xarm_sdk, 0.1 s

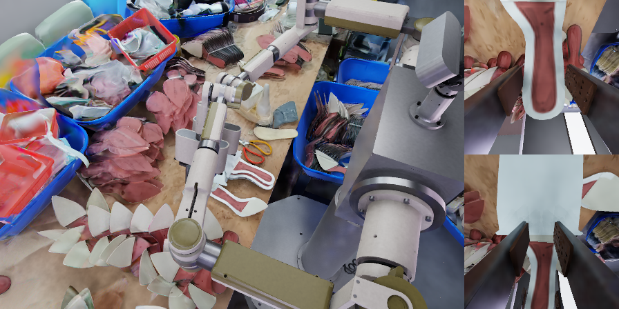R 475 48 182, -3 43 -90, -99 -11 -2, 29. L 463 156 240, -4 42 -91, -100 -3 3, 52. Camera 175 547 1073, 24 -53 -81, -91 -41 0
right.set_servo_cartesian([474.7, 47.6, 182.1, -178.5, 25.4, -83.2])
right.set_gripper_position(290)
left.set_servo_cartesian([462.8, 155.9, 240.0, 178.2, 24.7, -89.2])
left.set_gripper_position(528)

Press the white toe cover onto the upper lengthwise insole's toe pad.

right.set_servo_cartesian([475.5, 47.6, 183.1, -178.2, 25.2, -83.4])
left.set_gripper_position(259)
